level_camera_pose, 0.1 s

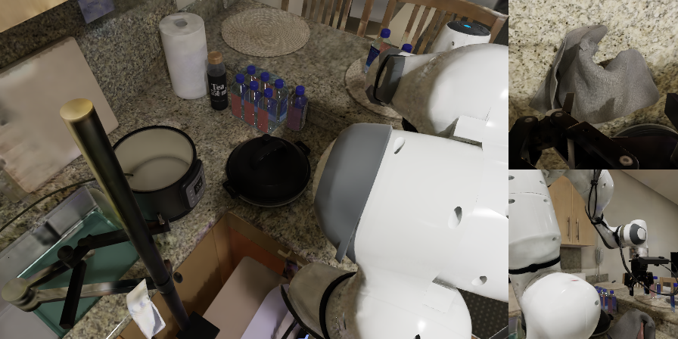R 360 657 540, 0 100 -3, -78 -2 -63, 87. Camera 934, 0 79 62, 100 0 0
R590664385500600497422498437087

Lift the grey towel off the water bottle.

R590664387500600500420500440087
